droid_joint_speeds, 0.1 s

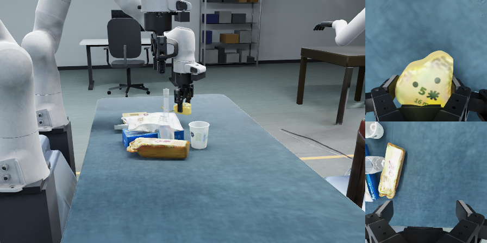R joints 21 -29 -22 -143 -12 115 -39, 402 -279 315, 1 0 -100, 0 -100 0, 85. L joints -3 23 -5 -123 4 146 -17, 563 174 75, 0 1 -100, -62 -79 0, 65. Camera 278 -1250 477, 18 93 -30, 98 -19 0

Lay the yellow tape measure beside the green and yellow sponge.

[0.00, 0.00, 0.00, 0.00, 0.00, 0.00, 0.00, 0.00, 0.38, -0.32, -0.09, -0.56, 0.06, 0.29, 1.22, 0.41]
